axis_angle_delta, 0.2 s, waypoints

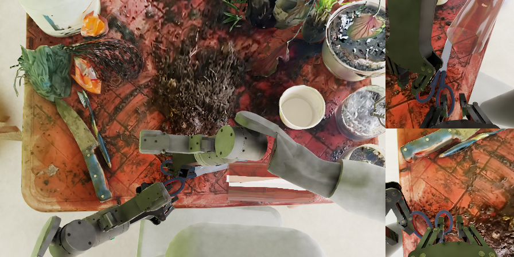R 265 127 60, -3 56 -83, 100 5 0, 21. L 188 114 59, 42 -63 -65, -83 -56 0, 20. Camera 122 60 1108, 20 2 -98, 8 -100 0

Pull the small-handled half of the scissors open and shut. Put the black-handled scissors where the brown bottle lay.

right position: 0.1 -0.1 -0.7; rotation: 0.34 -0.93 0.13 0.2; gripper: 2.0
left position: 0.2 -0.3 -0.7; rotation: -0.76 -0.64 -0.10 0.1; gripper: 2.0
